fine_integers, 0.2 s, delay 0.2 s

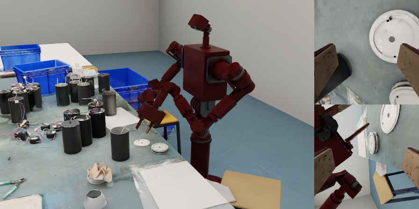R 367 23 100, 28 93 -25, -7 -24 -97, 69. L 462 155 90, 54 -1 -84, -84 -4 -54, 60. Camera 948 1740 843, -32 -88 -34, -94 34 0
36715,2340,10023,-18104,2639,-2109,6870,46219,15515,9042,-19425,18702,-5815,5977

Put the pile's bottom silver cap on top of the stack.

36722,2327,10023,-18100,2642,-2112,6930,47496,15583,8910,-20577,19136,-4492,5936
